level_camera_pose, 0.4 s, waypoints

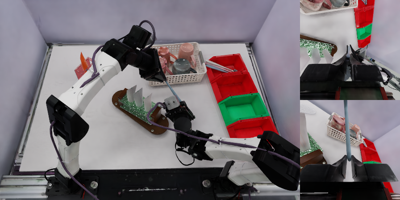R 127 797 461, -6 12 99, 86 -50 12, 12. L 46 687 511, 61 74 28, 78 -62 -8, 12. Camera 946, 0 86 52, 100 0 0
R532699365494512599586450512012 L511672378561574528578438492012

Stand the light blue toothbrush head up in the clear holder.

R531699365493512599586451512000 L511671378561574528578439492000
